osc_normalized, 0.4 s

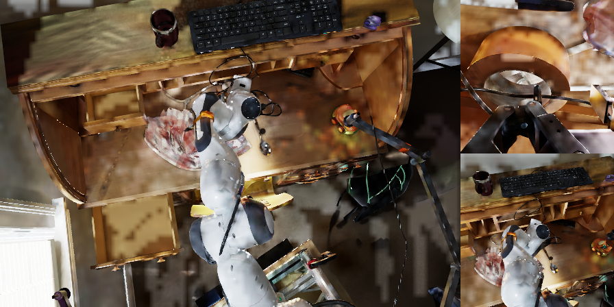R 765 -305 64, 56 -2 -83, 3 100 0, 55. Camera 291 -42 1385, 19 -12 -98, -54 -84 0

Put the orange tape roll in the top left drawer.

[0.004, -0.001, -0.033, 0.000, 0.000, 0.000, -0.24]
